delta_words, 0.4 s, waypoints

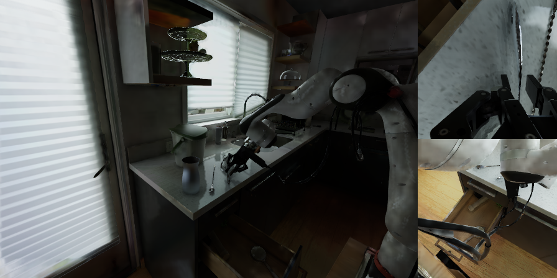R 122 437 845, -58 81 -2, -81 -58 -2, 28. Camera 466, 1 28 96, 100 -2 0

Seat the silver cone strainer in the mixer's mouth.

R left 7 away 7 tipaway 1 tipleft 1 close 4
